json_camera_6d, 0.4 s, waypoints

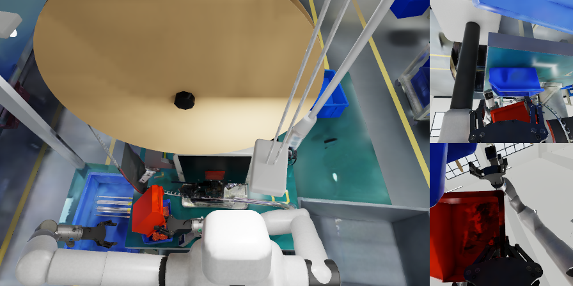R -231 325 1058, -96 -8 -27, 14 71 -69, 7. L -419 379 1125, 70 25 67, -20 -83 52, 72. Camera 1550, -1 -47 -88
{"right": {"position": [-0.231, 0.325, 1.058], "rotation": [-0.250, 0.701, 0.668, 0.136, 0.708, -0.693], "gripper": 0.007}, "left": {"position": [-0.419, 0.379, 1.125], "rotation": [-0.686, 0.498, 0.531, -0.201, -0.830, 0.520], "gripper": 0.072}}

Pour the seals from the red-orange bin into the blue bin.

{"right": {"position": [-0.244, 0.324, 1.014], "rotation": [-0.074, 0.896, 0.438, 0.031, 0.441, -0.897], "gripper": 0.000}, "left": {"position": [-0.419, 0.379, 1.125], "rotation": [-0.685, 0.498, 0.531, -0.201, -0.831, 0.519], "gripper": 0.072}}
